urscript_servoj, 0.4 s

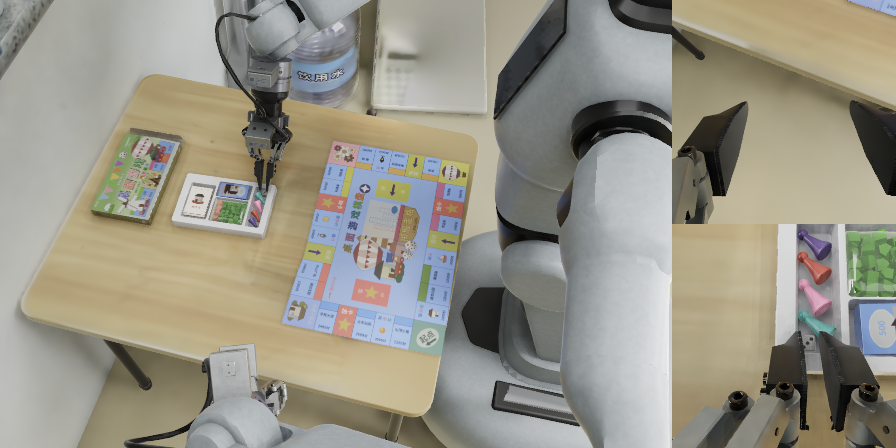R joints -3 52 -55 72 26 -11 -53, 496 -50 31, -2 59 -81, 100 4 0, 12. L joints -32 -3 86 -98 -37 10 54, 391 370 143, 17 -47 -87, -94 -34 0, 61. Camera 198 638 1101, 11 -50 -86, -98 -21 -1
servoj([-0.0438, 0.9146, -0.9565, 1.2547, 0.4560, -0.2002, -0.9207]) # right
rq_move(224) # right
servoj([-0.5638, -0.0492, 1.4951, -1.7088, -0.6474, 0.1782, 0.9393]) # left
rq_move(96) # left

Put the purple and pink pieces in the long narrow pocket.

servoj([-0.0099, 0.8891, -0.9447, 1.3055, 0.4688, -0.2436, -0.9450]) # right
rq_move(197) # right
